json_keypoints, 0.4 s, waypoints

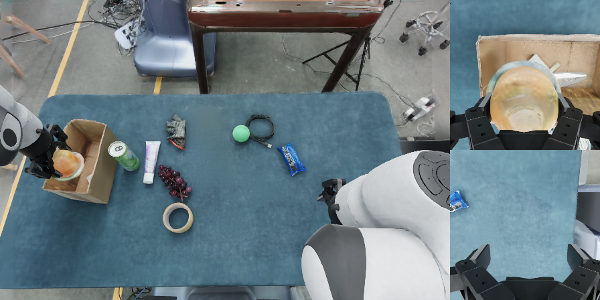R 329 -252 308, 1 0 -100, -100 -2 -1, 85. L 481 430 214, -9 0 -100, 99 -5 -9, 62. Camera 255 -29 870, 39 0 -92, 3 -100 1
{"right": {"points": [328.9, -251.1, 428.3, 381.9, -250.3, 308.6, 277.0, -252.8, 308.0]}, "left": {"points": [491.7, 429.4, 333.6, 522.1, 427.5, 210.4, 440.2, 431.9, 217.6]}}

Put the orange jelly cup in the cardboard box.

{"left": {"points": [504.5, 435.3, 235.5, 506.0, 435.1, 113.6, 464.5, 437.7, 120.4]}}
